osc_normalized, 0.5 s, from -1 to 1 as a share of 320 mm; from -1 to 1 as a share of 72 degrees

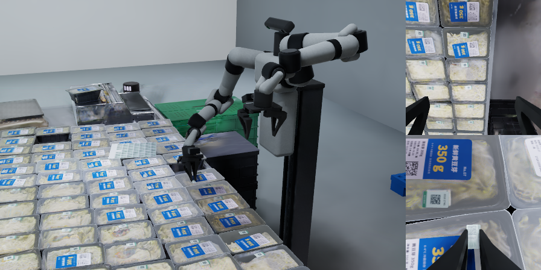R 369 22 68, 7 63 -77, 100 -9 1, 12. L 297 450 397, 3 0 -100, -100 1 -3, 89. Camera 920 1635 878, -32 -88 -34, -94 34 0

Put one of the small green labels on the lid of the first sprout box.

[0.000, 0.001, 0.000, -0.001, 0.000, 0.003, 0.42, 0.000, 0.000, 0.000, 0.000, 0.000, 0.000, -0.97]
